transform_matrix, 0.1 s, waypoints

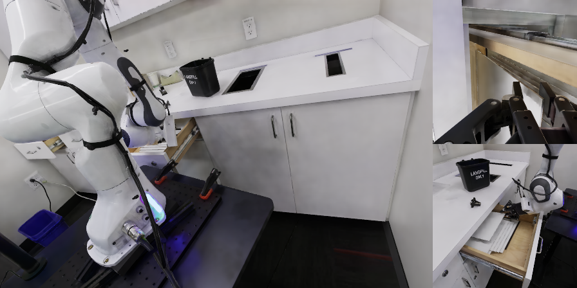R 458 304 -95, 85 17 -49, -48 -12 -87, 26. Camera -150 -498 356, 62 59 -51, 52 -80 -29
matrix: 0.211 -0.476 0.854 0.458 -0.977 -0.120 0.175 0.304 0.020 -0.871 -0.490 -0.095; gripper: 0.026

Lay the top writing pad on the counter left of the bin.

matrix: 0.195 -0.349 0.916 0.458 -0.981 -0.065 0.184 0.308 -0.005 -0.935 -0.355 -0.062; gripper: 0.017
